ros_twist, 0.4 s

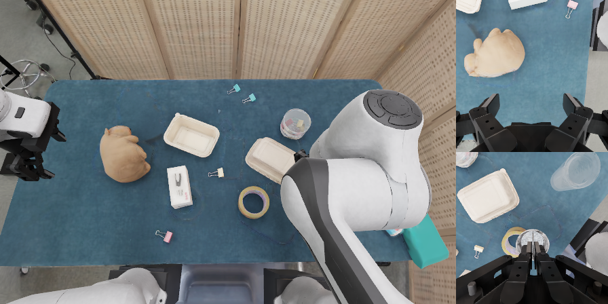R 292 -194 264, -2 3 -100, -83 -56 0, 3. L 314 401 305, -4 0 -100, -100 -3 4, 85. Camera 126 -8 846, 38 1 -93, 5 -100 1

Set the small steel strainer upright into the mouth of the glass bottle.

right_twist: {linear: {x: -0.017, y: -0.187, z: -0.002}, angular: {x: 0.01, y: 0.00, z: 0.00}}
right_gripper: {position: 0.000}
left_twist: {linear: {x: 0.000, y: 0.000, z: 0.000}, angular: {x: 0.00, y: 0.00, z: 0.00}}
left_gripper: {position: 0.085}
